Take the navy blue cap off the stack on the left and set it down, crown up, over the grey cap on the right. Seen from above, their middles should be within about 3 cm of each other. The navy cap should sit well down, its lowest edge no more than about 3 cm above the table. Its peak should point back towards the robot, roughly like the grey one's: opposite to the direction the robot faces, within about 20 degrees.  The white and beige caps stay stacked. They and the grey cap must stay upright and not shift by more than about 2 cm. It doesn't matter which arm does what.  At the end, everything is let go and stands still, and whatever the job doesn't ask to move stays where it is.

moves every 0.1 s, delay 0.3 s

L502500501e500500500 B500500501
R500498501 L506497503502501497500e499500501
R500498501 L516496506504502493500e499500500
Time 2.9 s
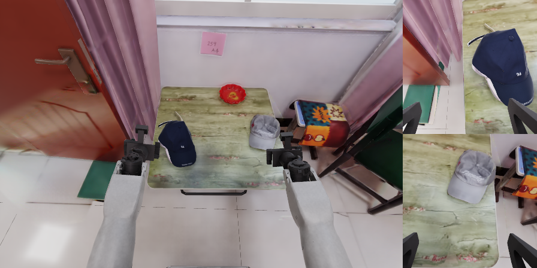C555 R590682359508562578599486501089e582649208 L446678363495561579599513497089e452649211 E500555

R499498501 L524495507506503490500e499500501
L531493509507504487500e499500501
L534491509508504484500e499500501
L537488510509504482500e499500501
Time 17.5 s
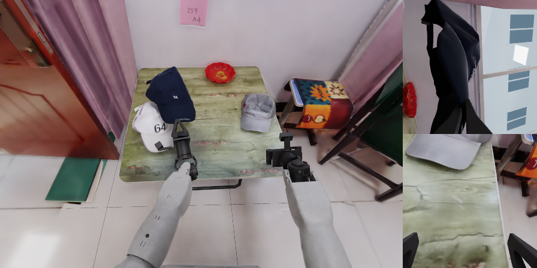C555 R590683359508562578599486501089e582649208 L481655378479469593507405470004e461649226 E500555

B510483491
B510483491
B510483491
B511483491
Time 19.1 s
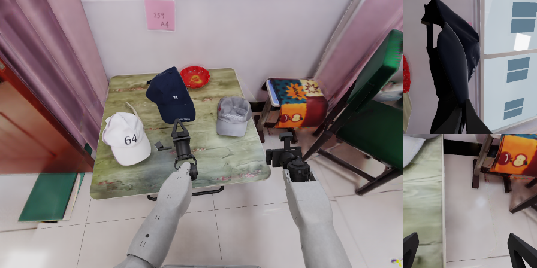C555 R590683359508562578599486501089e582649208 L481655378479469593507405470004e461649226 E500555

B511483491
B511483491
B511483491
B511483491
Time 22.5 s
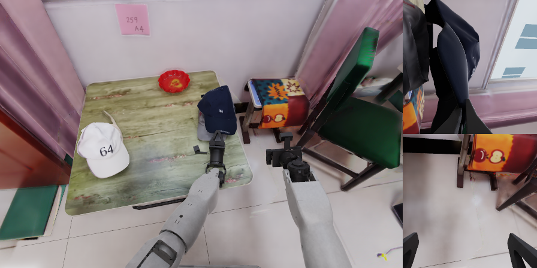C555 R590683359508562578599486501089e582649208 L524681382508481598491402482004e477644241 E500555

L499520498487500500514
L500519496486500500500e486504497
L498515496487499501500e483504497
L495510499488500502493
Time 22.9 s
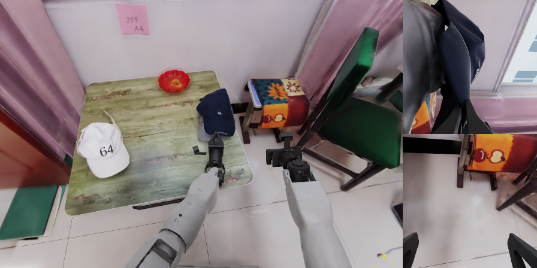C555 R590683359508562578599486501089e582649208 L524686384508492599491401493007e476644241 E500555

L494503502488499501504
L496500502488499501507
L498499501493500500506
hold
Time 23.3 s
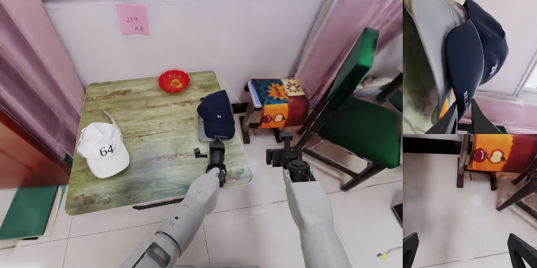C555 R590683359508562578599486501089e582649208 L525692382508512599493401512014e471645239 E500555

L499503500
L499504500
L499504499
L500503499
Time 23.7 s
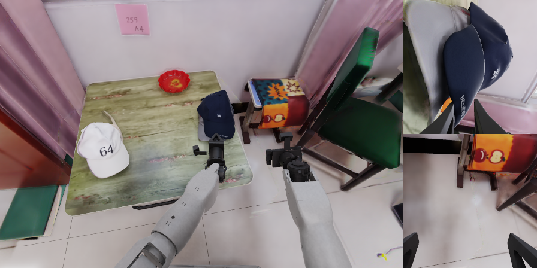C555 R590683359508562578599486501089e582649208 L524691382507519598493402520020e469645239 E500555

L499503500
L499502500
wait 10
L501501500498500500510
L501501499495500500510
L500499493496500500507
L498500487497500501500
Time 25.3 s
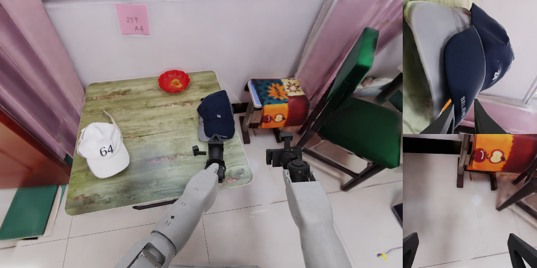C555 R590683359508562578599486501089e582649208 L524692382508521598493403521022e468645239 E500555

L497503479
L497506473
L497495469500500500506
L497484467501500500506
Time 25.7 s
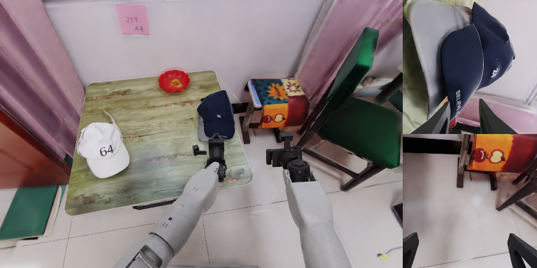C555 R590683359508562578599486501089e582649208 L524690379508525597493404526030e465646236 E500555

L497470468504500500518
L496463471504500500516
L496468478504500500515
L497473485505500500507
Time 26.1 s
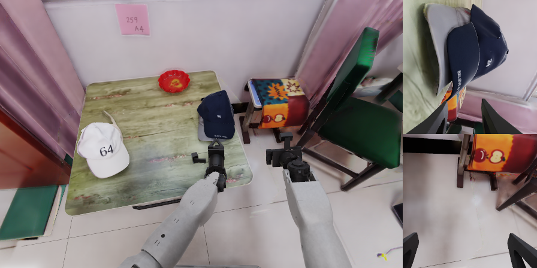C555 R590683359508562578599486501089e582649208 L523683367508523597493403523041e459648227 E500555

L497488492
L499499496
L500502499
hold
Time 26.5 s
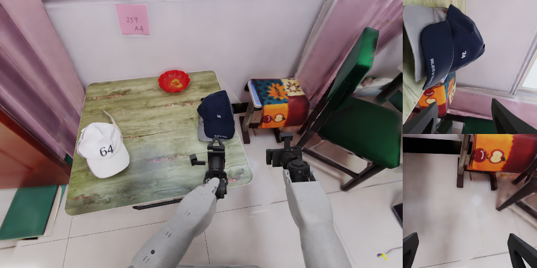C555 R590683359508562578599486501089e582649208 L522672361508517598492402518055e454649221 E500555

hold
hold
hold
hold
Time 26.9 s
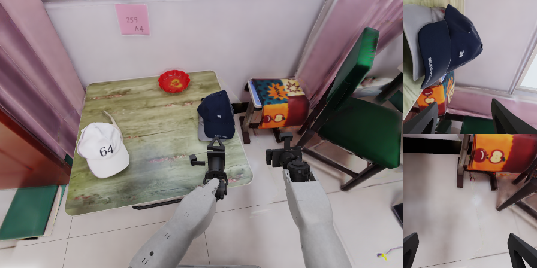C555 R590683359508562578599486501089e582649208 L522672361508517598492402518055e453649220 E500555

hold
hold
hold
hold
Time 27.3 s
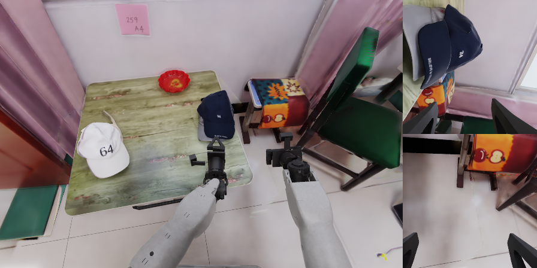C555 R590683359508562578599486501089e582649208 L522672361508517598493402518055e453649220 E500555

hold
hold
hold
hold
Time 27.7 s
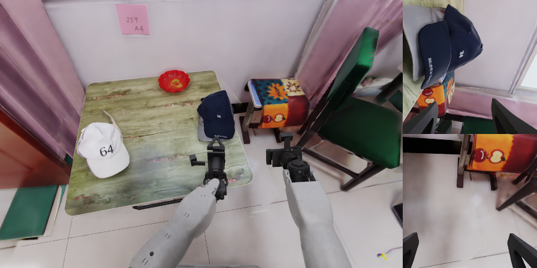C555 R590683359508562578599486501089e582649208 L522672361508517598493402518055e453649220 E500555

done
